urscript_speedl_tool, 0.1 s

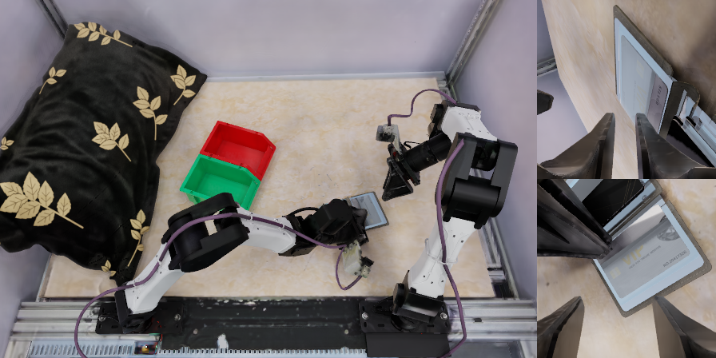R 259 863 453, -76 63 -13, 27 50 82, 47. L 204 917 406, 81 52 27, -49 85 -17, 13. Camera 953, -4 87 49, 100 4 0

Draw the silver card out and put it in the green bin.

speedl(in_tool([-0.021, -0.005, 0.016, -0.17, -0.08, -1.01]), a=5) # right
rq_move(145) # right
speedl(in_tool([-0.003, -0.016, -0.008, 0.00, 0.00, 0.00]), a=5) # left
rq_move(216) # left
